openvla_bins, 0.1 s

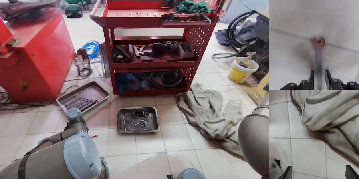R 683 222 747, -39 64 66, 92 25 30, 88. L -341 348 959, -1 69 72, -34 -68 65, 22. Camera 959, 1 -69 -73

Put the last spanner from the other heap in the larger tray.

128 128 128 128 128 128 255 128 128 129 128 128 128 64
